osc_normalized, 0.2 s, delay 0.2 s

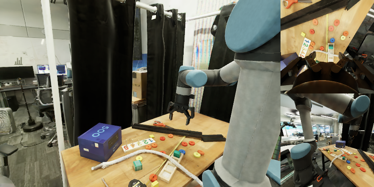R 417 -157 197, 3 14 -99, -98 -17 -5, 85. Camera 54 478 541, 70 -67 -25, -69 -72 -2

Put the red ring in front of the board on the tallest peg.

[-0.080, -0.231, -0.259, 0.070, 0.012, -0.286, -1.00]
